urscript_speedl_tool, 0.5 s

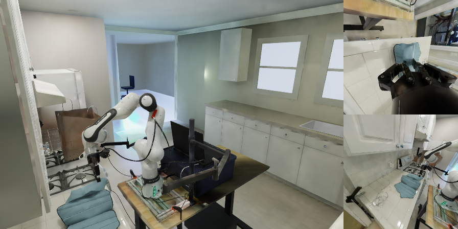R -463 749 1085, 34 75 -56, 38 -66 -65, 25. Camera 887, 0 28 96, 100 0 0

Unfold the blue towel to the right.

speedl(in_tool([0.001, -0.035, 0.009, -0.18, 0.00, 0.00]), a=5)
rq_move(255)
